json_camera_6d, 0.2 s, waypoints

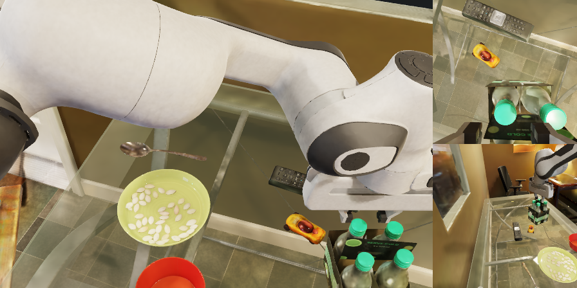R 227 110 717, 0 68 74, 100 1 0, 43. Camera 801, 0 -67 -74
{"arm": {"position": [0.227, 0.110, 0.717], "rotation": [0.007, -0.736, 0.677, 1.000, 0.006, -0.004], "gripper": 0.043}}

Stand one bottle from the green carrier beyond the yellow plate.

{"arm": {"position": [0.226, 0.122, 0.734], "rotation": [0.007, -0.737, 0.676, 1.000, 0.006, -0.004], "gripper": 0.043}}
